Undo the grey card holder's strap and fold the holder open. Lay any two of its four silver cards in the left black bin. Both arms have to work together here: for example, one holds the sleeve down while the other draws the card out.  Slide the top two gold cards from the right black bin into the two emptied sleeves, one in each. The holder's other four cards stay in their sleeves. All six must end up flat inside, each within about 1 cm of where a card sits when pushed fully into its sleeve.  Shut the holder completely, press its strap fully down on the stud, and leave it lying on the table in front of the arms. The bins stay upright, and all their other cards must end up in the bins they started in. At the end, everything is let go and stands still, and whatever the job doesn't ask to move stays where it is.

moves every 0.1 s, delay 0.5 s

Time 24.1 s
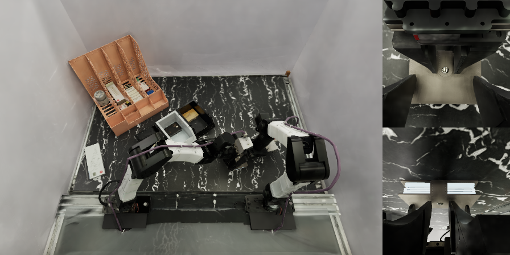C559 R556734347475596492527500404025 L553731348578558523528500404080

R502500498500499499495 L498506499
R501498499500499499505 L498506500
R501496500 L498506500
R501494500 L498506500
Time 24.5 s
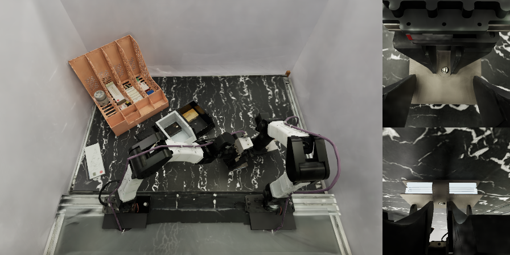C559 R556734348474596493527500404020 L553731348578558523528500404080

R502491501 L498506499
R503488501 L498506499
R504486501 L498506500
R507483502 L498506500
R510480503 L497506500
R514479505 L497506499
R515478505 L495506499499499503500
R516480506 L493507499499499504500
R515483507 L492508499499499505500
R514485509 L491509498499499505500
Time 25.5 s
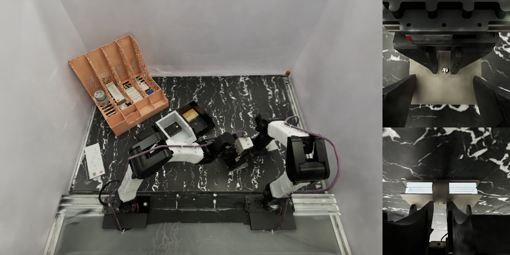C559 R557734348476597493528499404020 L554731348579557523528500404080

R515487510 L491509498499500505500
R516488511 L491509498499500505500
R517490512 L491509498499500506500
R515490513503499499500 L492508499500500505500
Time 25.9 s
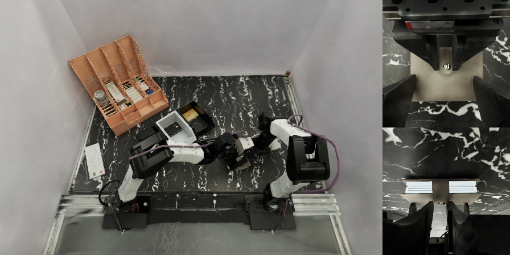C559 R560732348475596491528498404020 L555730348580555522527499404080

R514491513503499498500 L492508499500500505500
R513490513503499497500 L492507499500500505500
R513491513504499497500 L492507499500500505500
R513491513504499497500 L493507499500500504500
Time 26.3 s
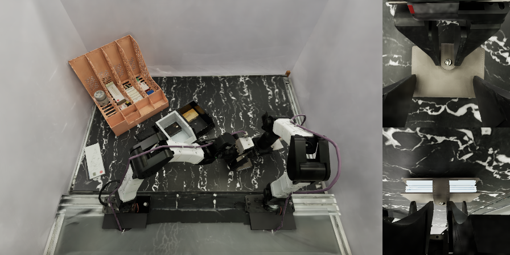C559 R561731347473596490527498404020 L555730347580555522527499404080

R513491513504499497500 L493507499500500504500
R512492513504500496500 L493507499500500504500
R509495512504500496500 L493507499499500504500
R504499508503501498500 L495505499499500503500
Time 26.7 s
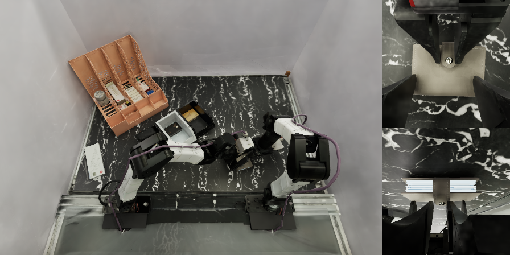C559 R562731347472595489528497404020 L555730347580555522527499404080

R496502505502501501505 L496504499
R493502505502502503500 L496504499
R493502505502502503500 L496504499
R494502506503502503505 L496504499
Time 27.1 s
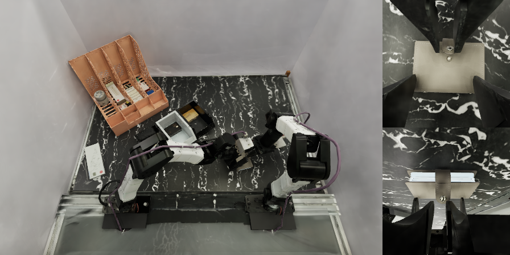C559 R566728349477597489530497405016 L554731347579557523528499404080

R495502506503502502500 L496504499
R496502505502502502500 L496504499
R496502505502502502500 L496504499
R496501495498501502500 L496504499
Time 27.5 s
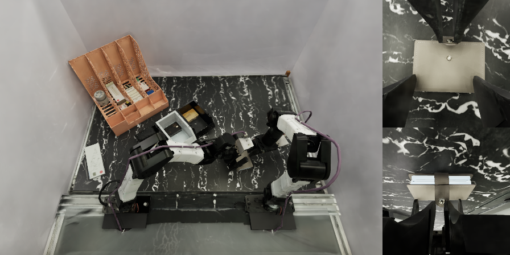C559 R567728349478597489530496405013 L554731347579557523528499404080

R496500486494500502500 L496504499
R497500483493499501500 L496504499
R500500500500500500500 L496504499
R500500500 L496504499
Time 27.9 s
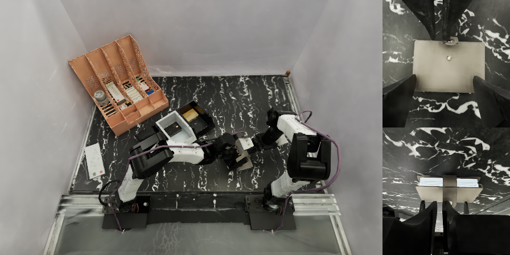C559 R566729355477597498527504404009 L554731347579557523528500404080

L496504499
L496504499
L496504499
L497504499
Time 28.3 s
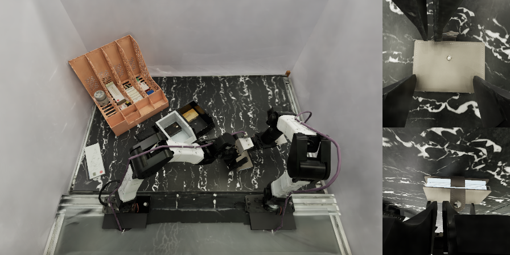C559 R566729354476597497527504404009 L554731347579557523528500404080

L497504499
L496504499
L497504499
L497504499
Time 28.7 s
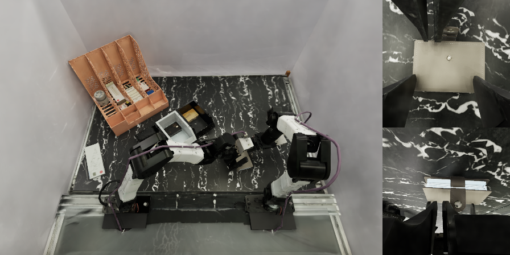C559 R566729354476597498526504404009 L554731347579557523528499404080

L497504499
L497504499
L497504499
L496504499
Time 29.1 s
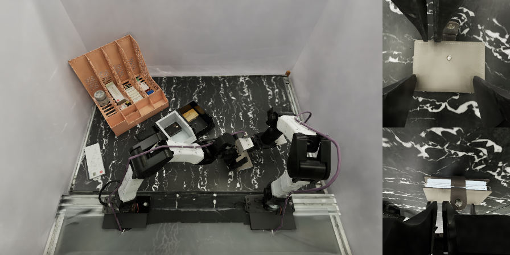C559 R566729354476597498526504404009 L554731347579557523528499404080

L497504499
L497504499
L497504499
L497504499
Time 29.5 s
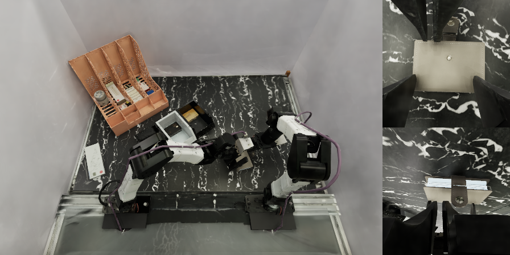C559 R566729354476597498526505404009 L554731347579557523528499404080

L497504499
L497504499
L497504499
L497504499
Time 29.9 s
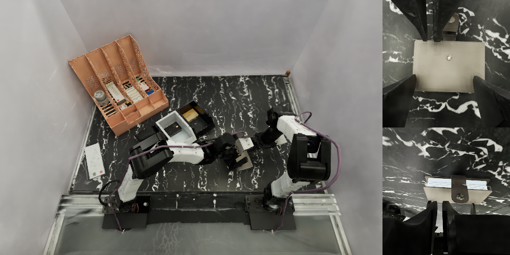C559 R566729354476597498526505404009 L554731347579557523528499404080

L497504499
L497504499
L497504499
L497504499
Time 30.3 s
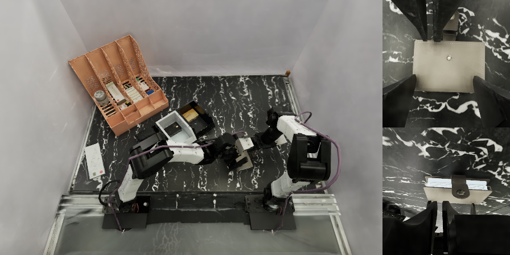C559 R566729354476597498526505404009 L554731347579557523528499404080

L497504499
L497504499
L497504499
L497504499
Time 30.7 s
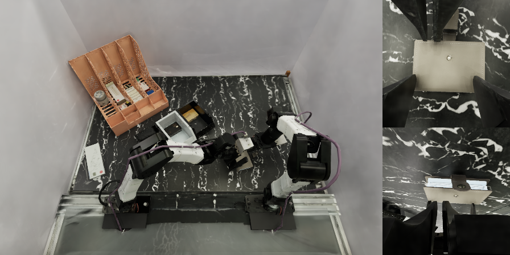C559 R566729354476597498526505404009 L554731347579557523528499404080

L497504499
L497504499
L497504499
L497504499
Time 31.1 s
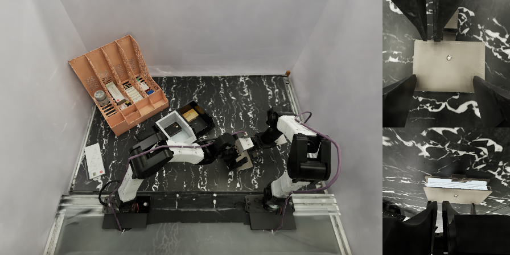C559 R566729354476597498526505404009 L554731347579557523528499404080

L497504499
L497504499
L497504499
L497504499
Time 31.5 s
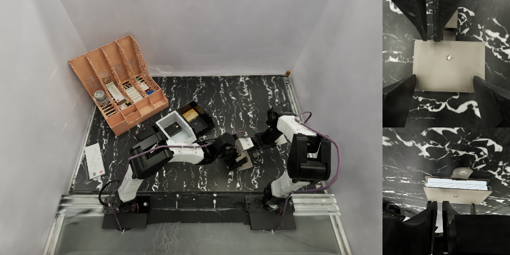C559 R566729354476597498526505404009 L554731347579557523528499404080

L497504499
R500500500499499501500 L497504499
R500500499499498501500 L497504499
R499499498499495502500 L497504499
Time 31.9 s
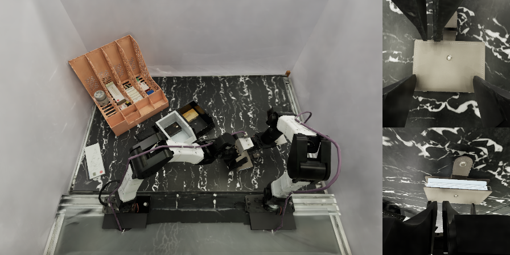C559 R566729354476597498526505404009 L554731347579557523528499404080

R499499498499491503500 L497504499
R499498498500487505500 L497504499
R498497499500484507500 L497504499
R498495501502481510500 L497504499
R498492503503479511500 L497504499
R499491503504477513500 L497504499
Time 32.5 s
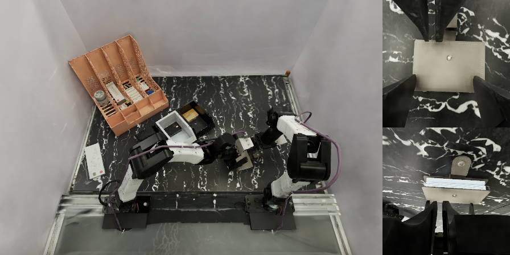C559 R566729353476597497529504405009 L554731347579557523528499404080

R499490502505475514500 L497504499
R499490502506473516500 L497504499
R500490502507472518500 L497504499
R500490503508472520500 L497504499
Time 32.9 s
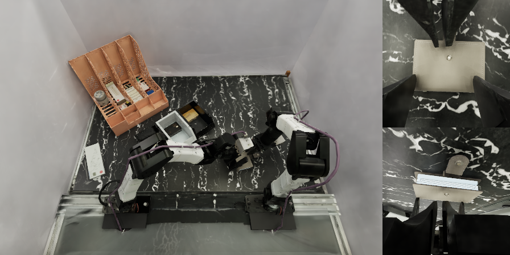C559 R565729351471595491545505411009 L554731347579557523528499404080

R501489503510472521500 L497504499
R501489504511472522500 L497504499
R501489505513472523500 L497504499
R501490507514473523500 L497504499
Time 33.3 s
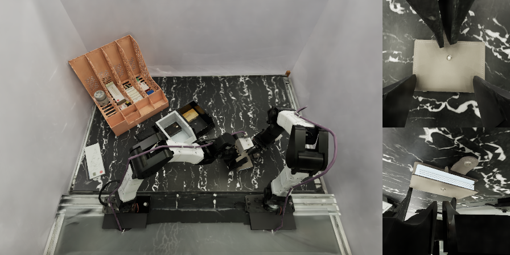C559 R565728350462591485564514424009 L554731347579557523528499404080

R502491507515474524500 L497504499
R502491508516476524500 L497504499
R502491510517478525500 L497504499
R502492511518479524500 L497504499
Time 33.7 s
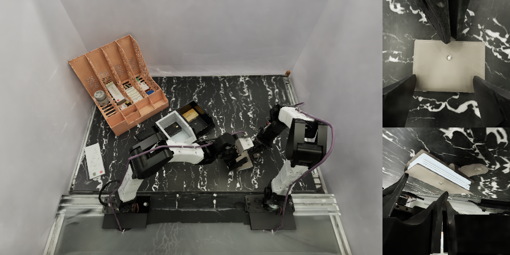C559 R565726350451585480577531445009 L554731347579557523528499404080

R501492512518481524500 L497504499
R501493513518483523500 L497504499
R500493513518485522500 L497504499
R500494514517488521500 L497504499
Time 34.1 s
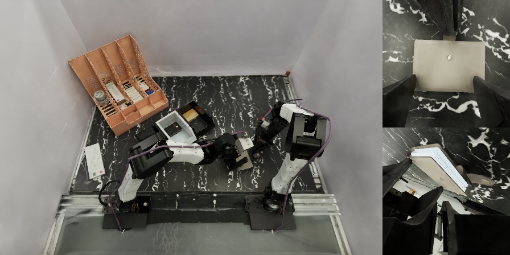C559 R567726351440576477579554473009 L554731347579557523528499404080

R500494513517490520500 L497504499
R500494514515492518500 L497504499
R500494513514494516500 L497504499
R500494513512495514500 L497504499
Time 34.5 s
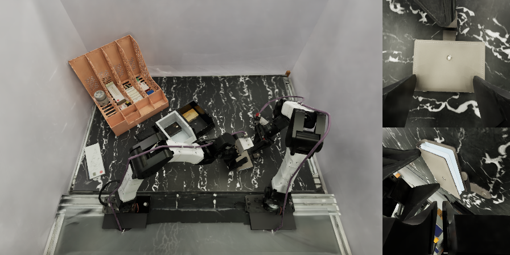C559 R568725353432569476572569493009 L554731347579557523528499404080

R499494512510497512500 L497504500
R499495510507499510500 L497504499
R499495509504501508500 L497504499
R499495508502502506500 L497504499
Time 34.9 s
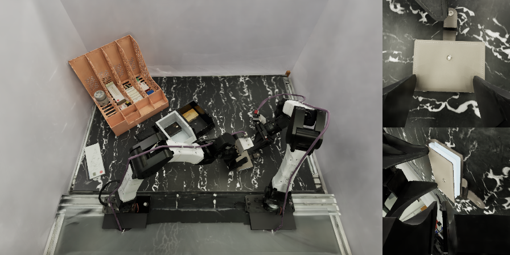C559 R568725355425562477561578512009 L554731347579557523528499404080

R499495508501503506500 L497504499
R499495508501503505500 L497504499
R499496507501503504500 L497504499
R499497504500502503500 L497504499
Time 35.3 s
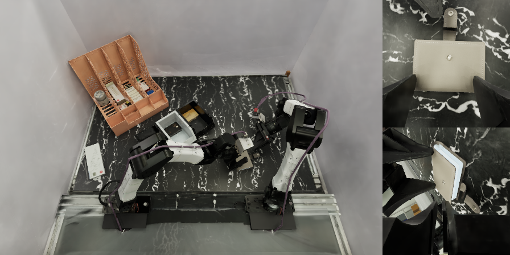C559 R568725356423559477556580519009 L554731347579557523528499404080

R499498501 L497504499
L497504499
L497504499
L497504499
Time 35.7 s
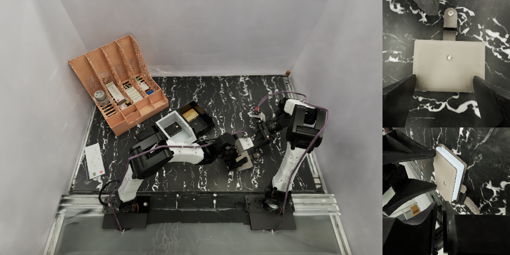C559 R568725358420557479554582520009 L554731347579557523528499404080

L497504499
L497504499
L497504499
L497504499
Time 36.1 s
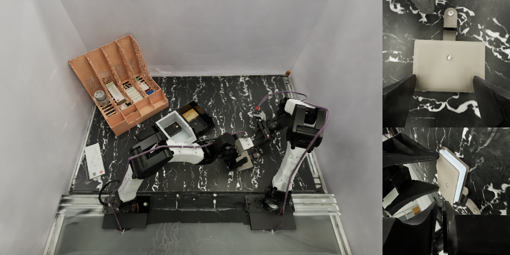C559 R568724358419555480552583519009 L554731347579557523528500404080

R499507499500500499490 L494494498
R498513499 L491484498
R498519499 L480476493498500507460
R497524497 L471469489497500511460
R496521496 L477468492498500508463
R496521496 L483456494499501503490
R496521497 L492439497501501497494
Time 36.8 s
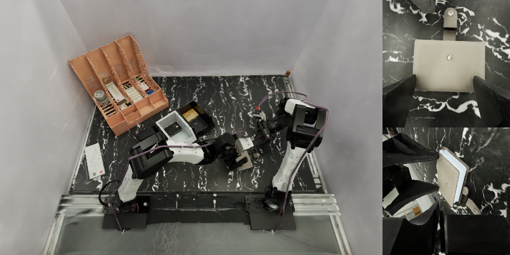C559 R568724358419555480552583519000 L553731347578558523528500404080

R496518497 L505433502503501490500
R494520496 L506429505504500489500
R492521496 L505430506504500489500
R492518496 L512435509505499487500
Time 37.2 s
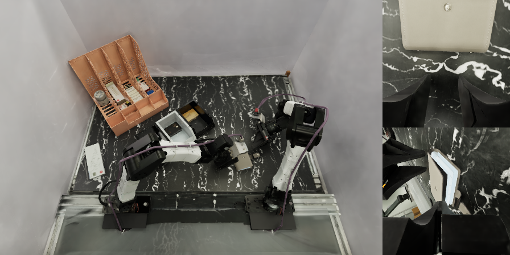C559 R568729358419555480552583519000 L536737341557580516528499404033

R490516496 L512436509505499487500
R489514497 L512438509505499487500
R486511496 L516441511505500486500
R485509494 L521444513506499484500
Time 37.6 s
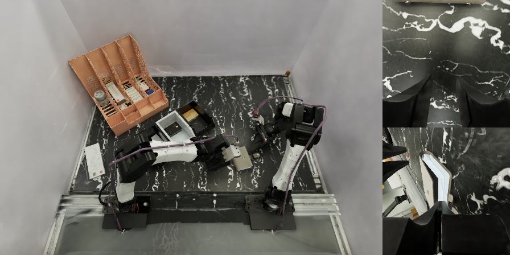C559 R568733358419556481553583519000 L524733336544589511527499404033

R484507494 L531448516507499480500
R484504495 L538451517508499478500
R486499497 L543452518508499476500
R487494497 L546452519509499475500
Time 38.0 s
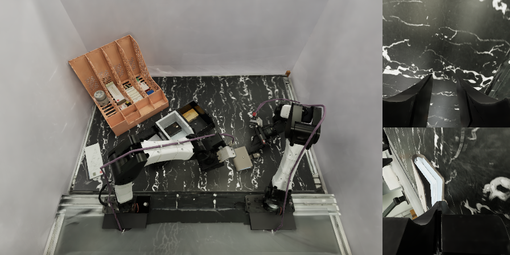C559 R566737358420556481553583520000 L514729333533594508526499403033

R488487498 L548451520509498474500
R488481498 L548451521509498473500
R486475498 L546454520509498474500
R485471496 L540464516507499478500
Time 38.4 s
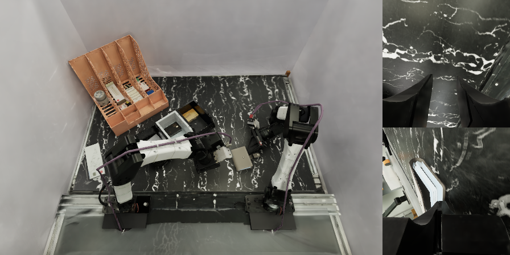C559 R563738356419555479553583518000 L510728332528596506526498403033

R480470492 L533479512505499483500
R476470489 L525493508502499489500
R469473486 L519499506502499492500
R464476485497501501500 L514501505502500494500
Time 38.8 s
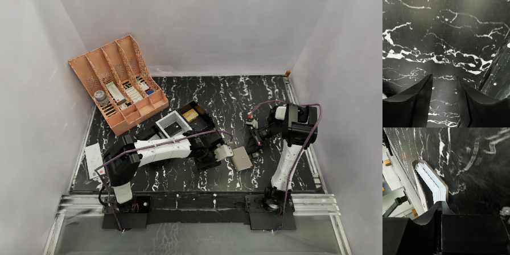C559 R561736356420557480553582519000 L514721334536593510526500403033

R460482485498501501500 L511502505502500496500
R459488488 L506504503
R460496490501503501500 L502506501
R460502493502504501500 L499507500
